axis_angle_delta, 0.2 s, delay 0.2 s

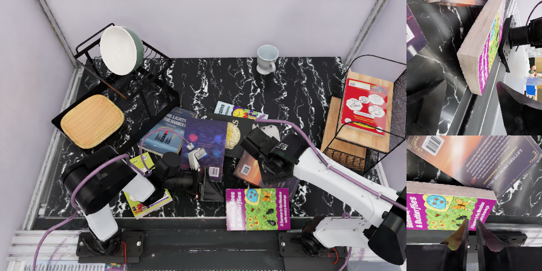R 164 -181 143, 36 -10 -93, 16 -97 17, 9. L 144 -16 52, 5 -94 -35, -42 -34 84, 68. Camera -172 10 975, 50 1 -86, 1 -100 -1

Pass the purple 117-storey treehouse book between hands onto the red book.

right position: 0.0 0.0 0.0; gripper: 0.9
left position: 0.1 -1.8 -0.6; rotation: -0.69 0.25 -0.68 2.6; gripper: 6.8
